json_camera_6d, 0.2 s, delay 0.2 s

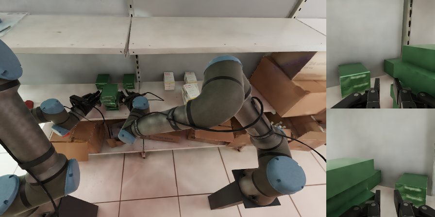R -248 -105 930, -54 -65 54, 84 -38 38, 25. L -402 -97 921, 40 -68 62, 92 32 -24, 25. Camera 748, 4 -63 -77
{"right": {"position": [-0.248, -0.105, 0.930], "rotation": [0.039, -0.660, -0.750, 0.841, -0.384, 0.382], "gripper": 0.025}, "left": {"position": [-0.402, -0.097, 0.921], "rotation": [0.034, -0.661, -0.750, 0.918, 0.318, -0.239], "gripper": 0.025}}

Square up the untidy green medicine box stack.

{"right": {"position": [-0.264, -0.104, 0.929], "rotation": [0.039, -0.659, -0.751, 0.842, -0.383, 0.380], "gripper": 0.025}, "left": {"position": [-0.395, -0.098, 0.921], "rotation": [0.032, -0.660, -0.750, 0.918, 0.317, -0.239], "gripper": 0.026}}
